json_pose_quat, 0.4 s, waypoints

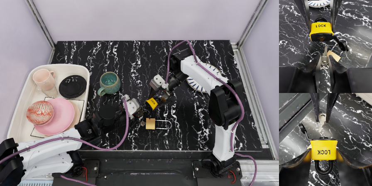R 245 -30 177, -51 73 -47, 78 61 11, 47. L 198 27 179, 55 -79 -27, -83 -55 -9, 18. Camera -176 11 962, 51 2 -86, 1 -100 -2
{"right": {"position": [0.245, -0.030, 0.177], "rotation": [0.443, -0.350, -0.781, -0.266], "gripper": 0.047}, "left": {"position": [0.198, 0.027, 0.179], "rotation": [0.254, 0.688, -0.401, 0.550], "gripper": 0.018}}

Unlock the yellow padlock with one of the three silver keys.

{"right": {"gripper": 0.003}, "left": {"position": [0.195, 0.024, 0.183], "rotation": [0.254, 0.685, -0.397, 0.555], "gripper": 0.000}}
